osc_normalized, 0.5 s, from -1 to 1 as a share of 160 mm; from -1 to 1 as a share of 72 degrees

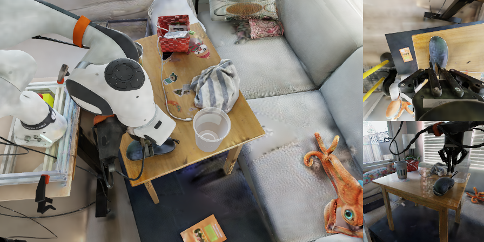R 460 -243 129, 0 0 -100, -14 99 0, 13. Camera 539 -530 838, 3 45 -89, 100 -8 0

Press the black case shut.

[-0.033, 0.150, -0.133, -0.001, -0.001, 0.054, -0.26]
